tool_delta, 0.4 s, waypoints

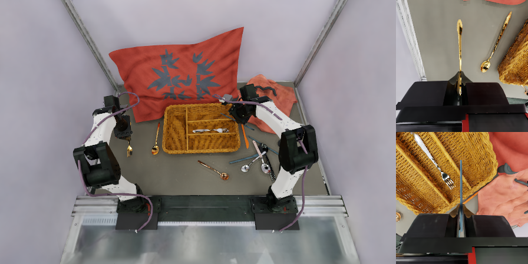R 170 850 556, -35 86 37, 55 -13 83, 5. L -376 851 471, -5 96 28, 98 0 18, 3. Camera 963, -3 86 50, 100 4 0

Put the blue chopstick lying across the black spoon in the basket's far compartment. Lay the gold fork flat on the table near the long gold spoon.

R570501548515504466495 L551456535493505519497
